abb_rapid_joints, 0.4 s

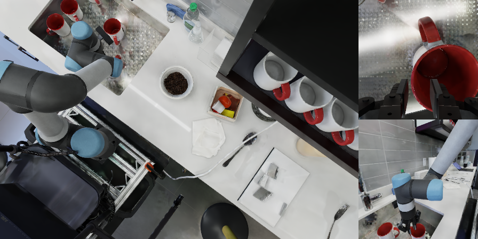R joints -157 -73 133 -147 -94 34, 325 267 -19, -2 -9 -100, -18 -98 9, 23. Camera 201 -302 1433, 8 6 -99, 62 -78 0
MoveAbsJ [-156.7,-73.1,133.5,-147.4,-94.2,33.7], vmax, fine, tool0;
g_MoveTo 23.1;

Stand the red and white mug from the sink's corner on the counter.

MoveAbsJ [-156.5,-68.3,133.8,-152.5,-94.2,33.8], vmax, fine, tool0;
g_MoveTo 23.2;
